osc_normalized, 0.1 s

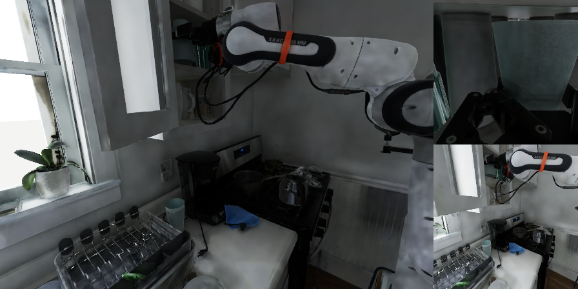R 692 240 812, 93 36 0, -36 93 0, 70. Camera 90 616 582, 73 -65 -23, -67 -74 -3

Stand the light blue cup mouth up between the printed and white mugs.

[0.001, 0.002, -0.010, 0.000, 0.000, 0.000, 0.31]
